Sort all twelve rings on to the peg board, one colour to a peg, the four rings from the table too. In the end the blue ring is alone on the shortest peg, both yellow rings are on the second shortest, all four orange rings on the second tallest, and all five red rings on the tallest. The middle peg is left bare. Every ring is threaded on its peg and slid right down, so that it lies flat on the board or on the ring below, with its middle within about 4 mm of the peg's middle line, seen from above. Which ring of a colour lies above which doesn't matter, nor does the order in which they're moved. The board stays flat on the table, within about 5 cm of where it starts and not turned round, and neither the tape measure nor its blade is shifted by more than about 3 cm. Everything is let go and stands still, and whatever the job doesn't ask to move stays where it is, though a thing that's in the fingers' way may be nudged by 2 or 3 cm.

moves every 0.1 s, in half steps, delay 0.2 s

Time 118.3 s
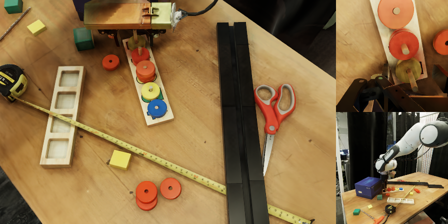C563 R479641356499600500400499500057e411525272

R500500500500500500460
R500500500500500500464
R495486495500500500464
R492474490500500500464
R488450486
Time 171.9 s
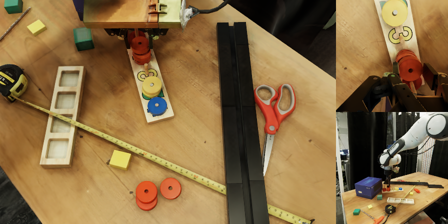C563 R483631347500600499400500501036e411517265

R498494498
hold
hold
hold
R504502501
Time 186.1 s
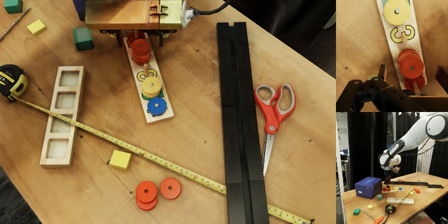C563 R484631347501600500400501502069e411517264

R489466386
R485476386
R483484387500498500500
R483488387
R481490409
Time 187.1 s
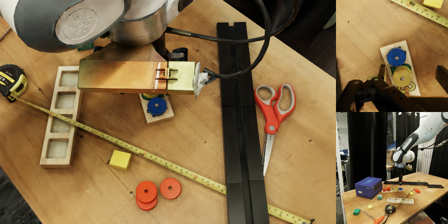C563 R487626316500600498400500505069e407504250

R485500412
R486504404504500503500
R485502420
R487506421
R485510420
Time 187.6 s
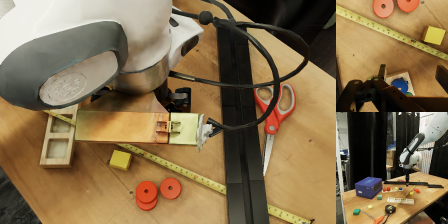C563 R488629300501600498400501506069e405500244

R487512423
R487518423506500501500
R488518431
R486516441
R487508459
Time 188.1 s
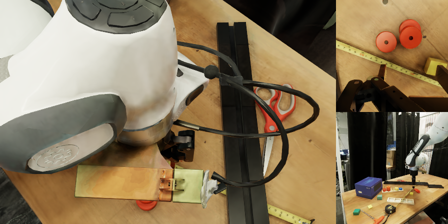C563 R489633286500600498400500507069e405499240

R486508473
R487510481
R489512484
R491514484
R492514486
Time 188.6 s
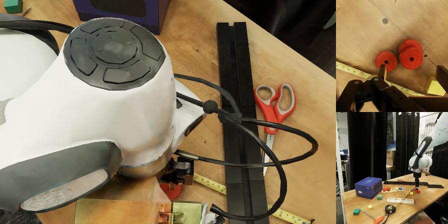C563 R488637280500600498400501507069e406499239

R496516489
R497518493
R497520495
R497518495
R497512495
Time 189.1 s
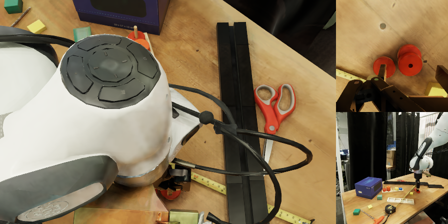C563 R487639278501600499400501507069e406499239

R496508497
R498504498
hold
R499502496
R499500496
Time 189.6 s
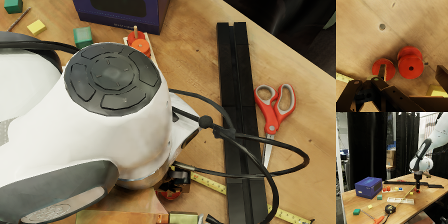C563 R487641278500600499400500507069e407500239

hold
hold
hold
hold
R500500500500500500460
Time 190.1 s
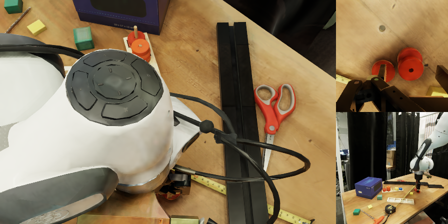C563 R487641278500600500400500506069e407500239

R500500500500500500460
R500500500500500500460
R500500500500500500460
R500500500500500500460
R500500500500500500461
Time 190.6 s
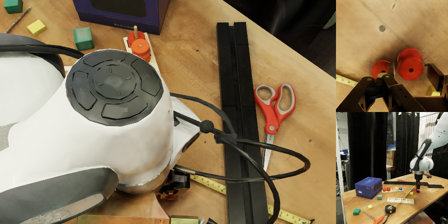C563 R487641278500600500400500506043e407500239

R500500500500500500464
R500500500500500500464
R500486500500500500464
R500472500
R499452518
R496434534
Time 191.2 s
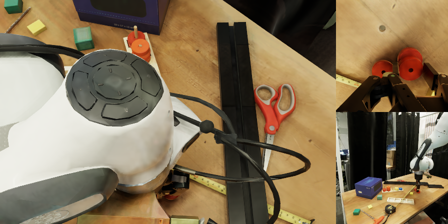C563 R487641278500600500400500506036e407499239

R490428559
R485430576
R482440582495502503490
R483452586495502503490
R485460587493504505490
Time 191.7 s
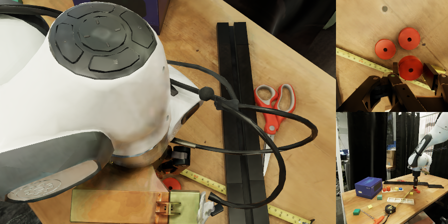C563 R488632286502600503400501505036e403497239

R487462587493504505490
R495472566491504503490
R496478570491504503490
R497484575491504503490
R497484587491502503490
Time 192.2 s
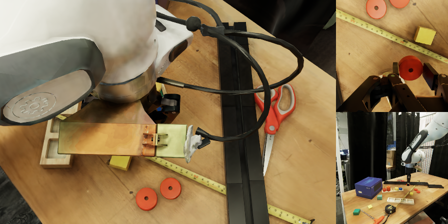C563 R484625301501600504400501505036e401497241

R500488571491502503490
R499490575491502503490
R498492579489504502490
R499490589489504502490
R499492573489504502490
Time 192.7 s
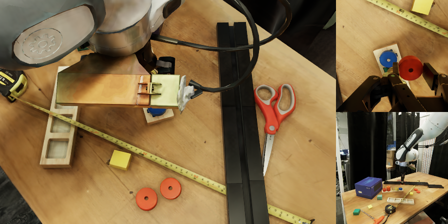C563 R483622315501600504400501505036e402499246

R501494577491504503490
R500496579491504503490
R501496589490504500490
R502498571490504500490
R501500577490504500490
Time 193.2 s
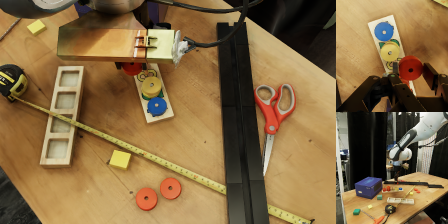C563 R481620330500600504400500505036e404503252

R500504581490504500490
R501504577492504501490
R501508577492504501490
R502512569490504500490
R503514562490504500490
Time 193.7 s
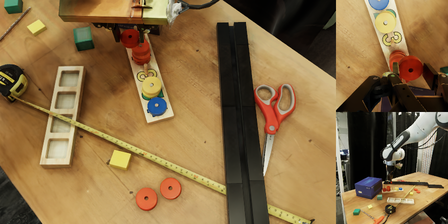C563 R480620344500600504400500505036e406509258

R505510543490504500490
R506514536492504501490
R505516527492504501490
R504516523492504499490
R502516521490504498490
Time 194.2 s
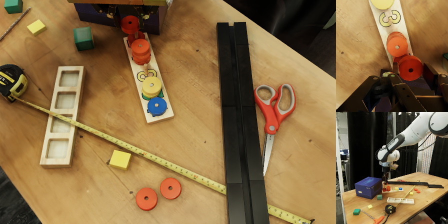C563 R479622354500600504400499505036e409514264

R501512516490504498490
R502512513492504499490
R501514506492506501490
R502516502492506501490
R502512502492504499490
